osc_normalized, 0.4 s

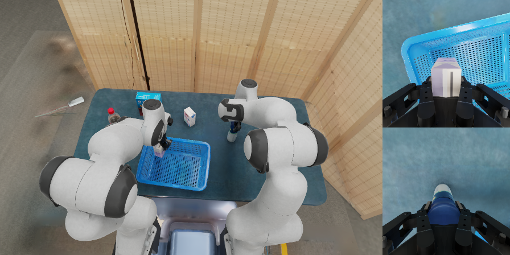R 541 -194 145, 0 0 -100, -100 -2 0, 42. L 361 187 167, -1 0 -100, -27 -96 0, 37. Camera -191 -4 1203, 55 4 -84, 9 -100 2

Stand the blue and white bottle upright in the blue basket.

[0.003, 0.001, 0.014, 0.000, 0.000, 0.000, 0.95, 0.003, -0.003, -0.360, -0.008, -0.005, 0.226, 1.00]
